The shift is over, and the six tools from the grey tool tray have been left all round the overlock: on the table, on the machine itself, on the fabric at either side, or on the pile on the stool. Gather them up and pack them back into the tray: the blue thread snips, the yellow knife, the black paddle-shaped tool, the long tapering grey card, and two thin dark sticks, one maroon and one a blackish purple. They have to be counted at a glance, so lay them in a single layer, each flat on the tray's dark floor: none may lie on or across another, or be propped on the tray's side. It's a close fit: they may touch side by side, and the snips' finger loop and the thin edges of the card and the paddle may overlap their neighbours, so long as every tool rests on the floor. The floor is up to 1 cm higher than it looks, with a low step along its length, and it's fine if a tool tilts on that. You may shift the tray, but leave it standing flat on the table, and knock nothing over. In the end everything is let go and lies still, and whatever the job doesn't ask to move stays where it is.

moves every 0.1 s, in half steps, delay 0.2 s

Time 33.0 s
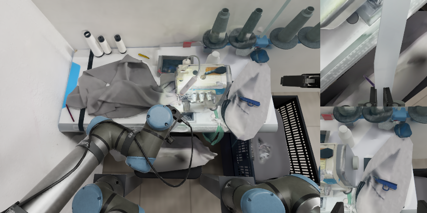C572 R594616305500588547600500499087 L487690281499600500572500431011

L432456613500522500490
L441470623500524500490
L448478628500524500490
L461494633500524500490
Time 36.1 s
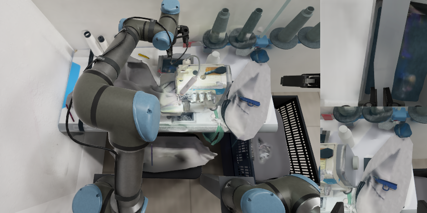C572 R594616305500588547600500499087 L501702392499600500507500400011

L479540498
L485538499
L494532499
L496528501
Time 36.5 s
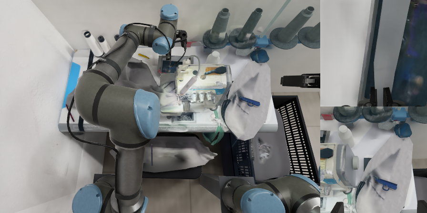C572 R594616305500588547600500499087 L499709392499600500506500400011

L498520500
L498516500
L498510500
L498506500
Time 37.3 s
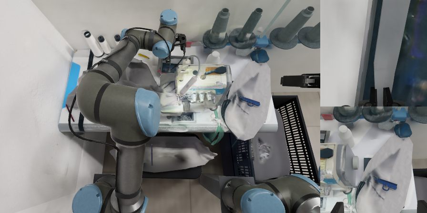C572 R594616305500588547600500499087 L498713392499600500506500400015

L498496502
hold
hold
hold
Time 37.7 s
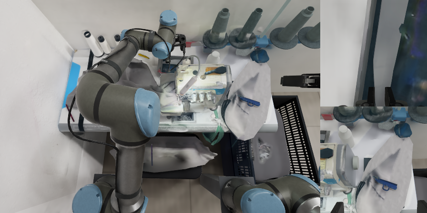C572 R594616305500588547600500499087 L498713392499600501506501400015

hold
L500486500
L500470500
L498442502500506500500
L499424504500512498500
L486422511502518498508
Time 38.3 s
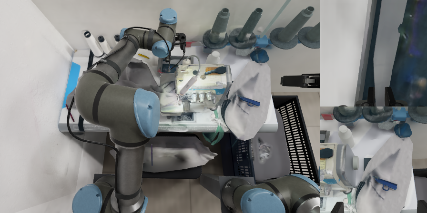C572 R594616305500588547600500499087 L498709392499600501506501400015

L473430516502520498508
L441446521504526499508
L421454521504530499500
L393476517505534497500
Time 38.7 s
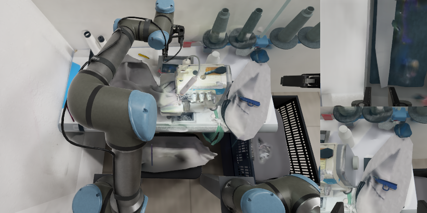C572 R594616305500588547600500499087 L493696394500600501493501400024

L381490518503536497500
L373512517505540497500
L376522523506540499500
L390538522504530499500
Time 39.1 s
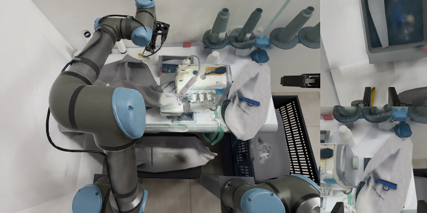C572 R594616305500588547600500499087 L475694397502600504474504404024

L403542525502520500500
L431544521500510500500
L447538518
L475522509
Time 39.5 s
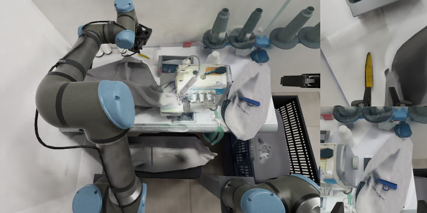C572 R594616305500588547600500499087 L456700401503600506457507410024

L489510504
hold
hold
L515518503503498505500
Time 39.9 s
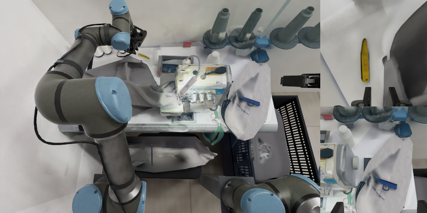C572 R594616305500588547600500499087 L451703403503600506456506410024

L530532508506498511500
L543548509508496517500
L545554511508496519500
L539550508504496511500
L532544507
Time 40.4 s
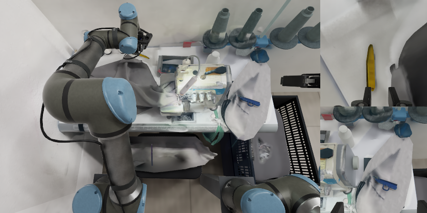C572 R594616305500588547600500499087 L457710404494599510457507410024

L517534504
L511530506
L503518503
L502510502
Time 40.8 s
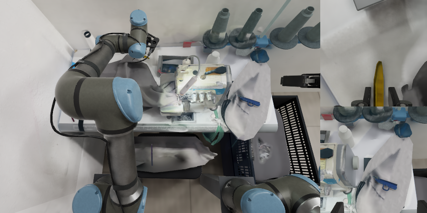C572 R594616305500588547600500499087 L461716405492599511458507410024

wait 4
L500502500
L500504500
L500506500
L500506500
L500506500
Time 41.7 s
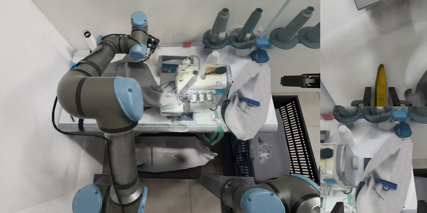C572 R594616305500588547600500499087 L461718406492599511458507410024

L500506498
L500506500
L500506500
L500504500
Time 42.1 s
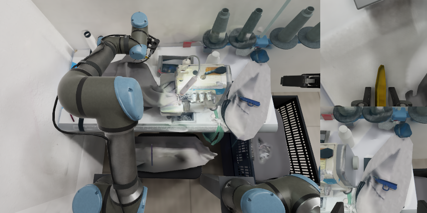C572 R594616305500588547600500499087 L461719406492599511458507410024

hold
L500500500500502502476
L500500500500502502476
L498500498500500502477
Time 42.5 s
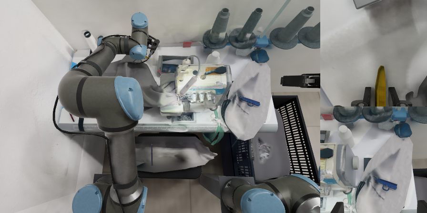C572 R594616305500588547600500499087 L461719406492599511458507410023

L498500498500500500488
L498500498500500500488
L500500500500500500488
hold
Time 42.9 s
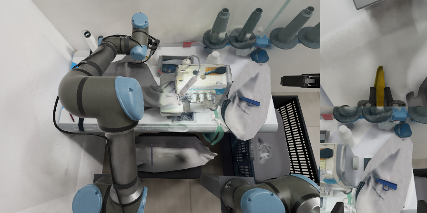C572 R594616305500588547600500499087 L461719406492599511457507410012

hold
hold
L502484498
L501470496
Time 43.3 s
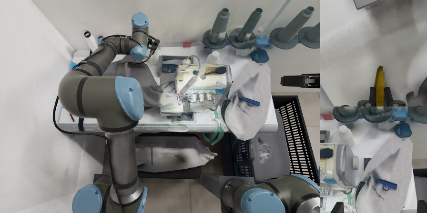C572 R594616305500588547600500499087 L461719406492599511458507410012

L507456494498516500490
L511454496496530501490
L525446493494552501490
L533440491494562501490
L542434487494572499490
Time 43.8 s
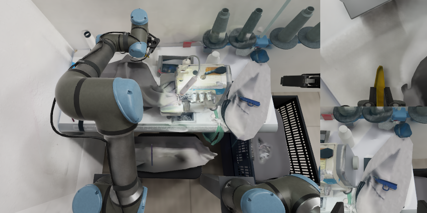C572 R594616305500588547600500499087 L463712405493599510444504417012

L546436486492574500490
L552442485494576499490
L558446483494576499490
L563456480496576499490
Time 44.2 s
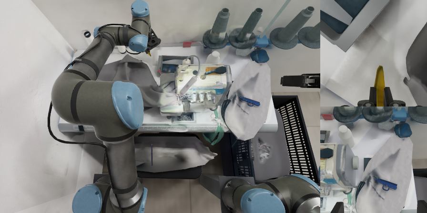C572 R594616305500588547600500499087 L470703402497600507416501446012

L567460479496576499490
L569472477497576497490
L571478477497574497490
L573488476497574497490
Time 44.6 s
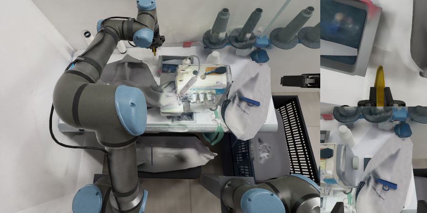C572 R594616305500588547600500499087 L482696398501600504400501496012

L573494476499576496490
L573506476499576494490
L570514475499576494490
L570518473499574494490
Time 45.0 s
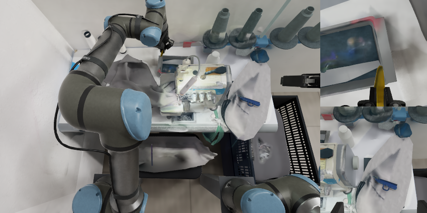C572 R594616305500588547600500499087 L495694394505600501410504542012

L570516473501576494490
L570518473503576493490
L570518473503576493490
L562516474503568493490
